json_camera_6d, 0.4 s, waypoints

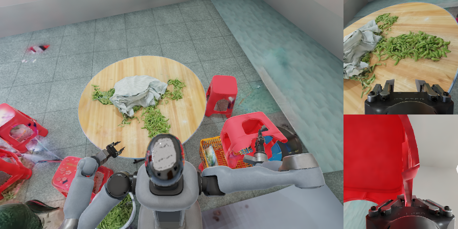R 559 105 1164, 28 -71 64, -5 -68 -73, 8. L -337 206 1239, 38 -24 89, 63 77 -6, 43. Camera 1330, -1 -55 -84
{"right": {"position": [0.559, 0.105, 1.164], "rotation": [-0.958, -0.178, 0.224, -0.046, -0.679, -0.733], "gripper": 0.008}, "left": {"position": [-0.337, 0.206, 1.239], "rotation": [0.675, -0.587, -0.447, 0.631, 0.773, -0.061], "gripper": 0.043}}

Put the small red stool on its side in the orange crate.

{"right": {"position": [0.564, 0.193, 1.293], "rotation": [-0.952, -0.198, 0.234, -0.036, -0.684, -0.729], "gripper": 0.000}, "left": {"position": [-0.337, 0.206, 1.239], "rotation": [0.676, -0.586, -0.447, 0.631, 0.773, -0.061], "gripper": 0.045}}
